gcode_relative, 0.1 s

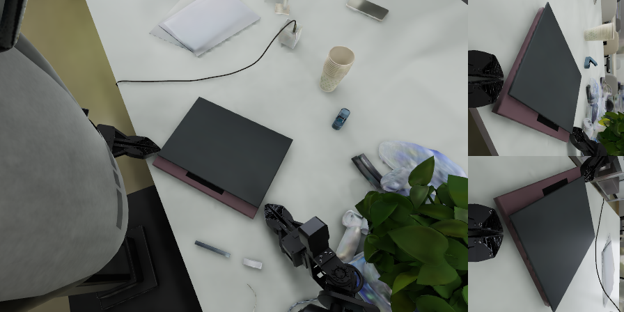R 348 -77 10, -14 83 -54, 99 17 0, 0. L 118 199 9, 86 -32 -40, -35 -94 0, 0. Camera 205 -188 706, 15 37 -92, 93 -37 0

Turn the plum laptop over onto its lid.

T1 G91 G1 X1.0 Y0.9 Z2.1 A0.4 B-0.3 C0.1 S0.0
T2 G91 G1 X-0.1 Y-0.2 Z0.7
